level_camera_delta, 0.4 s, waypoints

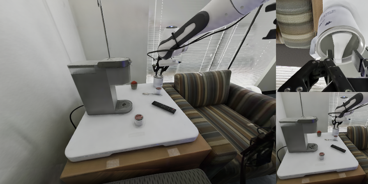R 179 253 752, -4 93 36, -99 1 -14, 40. Camera 375, -1 50 86, 100 2 0

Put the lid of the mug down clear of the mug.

R500512501501499501499
